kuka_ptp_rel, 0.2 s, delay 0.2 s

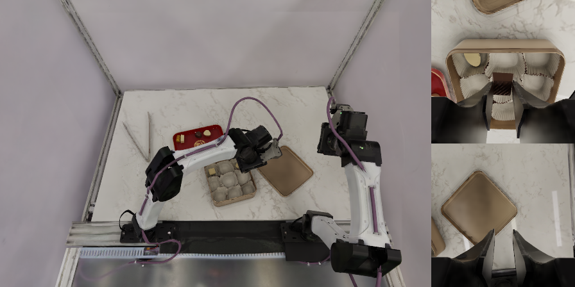R joints -9 58 67 -58 0 0, 247 -339 250, 66 -9 -75, -13 -99 0, 23. L joints -59 120 103 -54 3 16, 231 -80 113, 12 -31 -94, -97 -25 -4, 24. Camera -164 13 974, 51 3 -86, 0 -100 -3

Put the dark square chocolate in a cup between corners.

R: GRIP(23.0)
L: PTP_REL {A1 0.11, A2 0.00, A3 -0.08, A4 0.06, A5 0.03, A6 0.08}
L: GRIP(17.6)
